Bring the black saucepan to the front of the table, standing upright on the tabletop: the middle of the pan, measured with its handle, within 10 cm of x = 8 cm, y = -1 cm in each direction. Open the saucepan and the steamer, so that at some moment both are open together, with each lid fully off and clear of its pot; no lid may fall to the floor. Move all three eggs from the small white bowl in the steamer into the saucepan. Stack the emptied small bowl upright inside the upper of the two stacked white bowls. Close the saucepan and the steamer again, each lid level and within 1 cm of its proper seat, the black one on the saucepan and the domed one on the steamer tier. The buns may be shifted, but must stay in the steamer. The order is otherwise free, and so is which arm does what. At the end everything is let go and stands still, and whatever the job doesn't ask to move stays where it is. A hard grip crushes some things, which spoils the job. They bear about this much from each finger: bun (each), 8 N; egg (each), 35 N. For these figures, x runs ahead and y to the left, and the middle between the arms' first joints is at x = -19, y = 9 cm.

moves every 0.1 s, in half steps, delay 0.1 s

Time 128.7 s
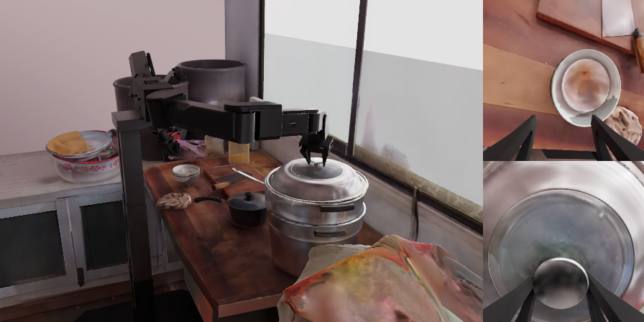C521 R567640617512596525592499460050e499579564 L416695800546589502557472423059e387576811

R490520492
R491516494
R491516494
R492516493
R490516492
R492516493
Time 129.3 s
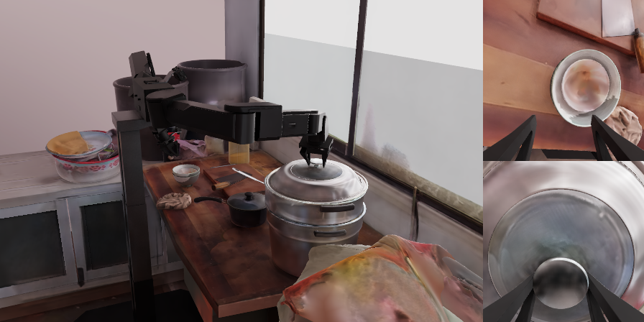C521 R567641617512596525592499460050e499579564 L416695800546589502557472423059e387576811

R492512493
R495510491
R498506495
R499504497
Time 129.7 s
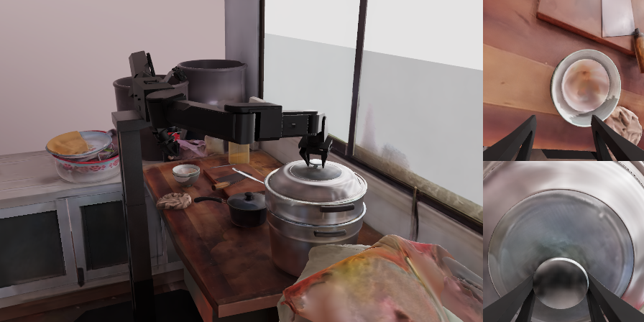C521 R566642617511596524592500460050e499579564 L416695800546589502557472423059e387576811

hold
hold
hold
R500500500500500500525
R500498500500500500525
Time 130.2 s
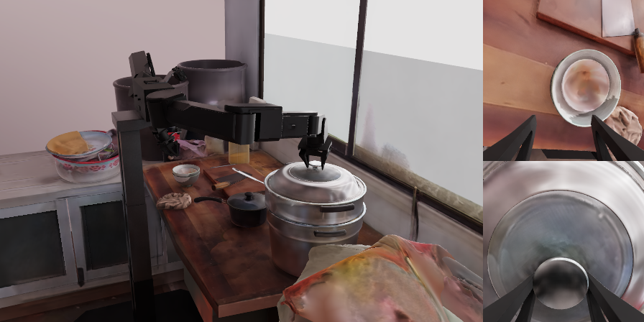C521 R566642617510597524592500460050e499579564 L416695800546589502557472423059e387576811

R500498500500500500523
R500500500500500500506
hold
hold
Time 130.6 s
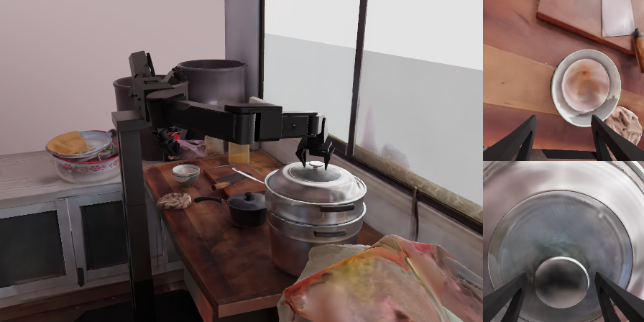C521 R566642617511596524592500460072e499579564 L416695800546589502557472423059e387576811

hold
R500482496
R497466490
R498438488
R495426481
R495436481
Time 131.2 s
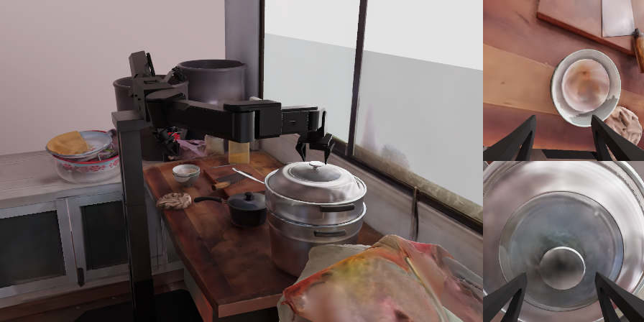C521 R565635616510597522592500461072e498578563 L416695800546589502557472423059e387576811

R496452483
R495478491
R498490495
R499498493
